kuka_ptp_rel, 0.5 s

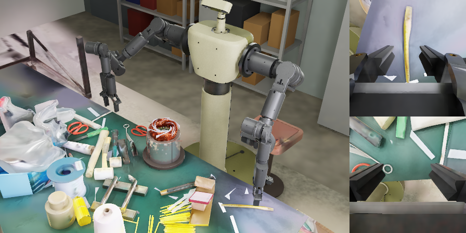R joints -50 61 86 -105 45 138 24, 403 -392 99, 1 6 -100, -7 -100 -6, 75. L joints -126 -87 84 -101 1 137 -118, 408 523 61, 0 0 -100, 82 58 -1, 46. Camera 1495 1055 1265, -61 -55 -56, -67 74 0

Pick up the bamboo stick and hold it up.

R: PTP_REL {A1 1.48, A2 -0.53, A3 0.64, A4 -0.26, A5 4.15, A6 -2.59, A7 11.38}
R: GRIP(72.3)
L: PTP_REL {A1 2.58, A2 -0.67, A3 0.10, A4 1.47, A5 0.13, A6 -4.09, A7 -0.19}
L: GRIP(29.8)
